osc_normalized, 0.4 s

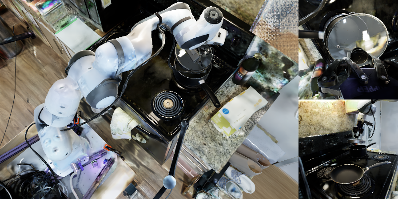R 748 -175 281, 26 17 -95, 24 94 23, 53. Camera 73 -473 1190, 31 28 -91, 68 -73 0

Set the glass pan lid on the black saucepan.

[-0.004, 0.001, -0.001, 0.000, 0.000, 0.000, 0.71]
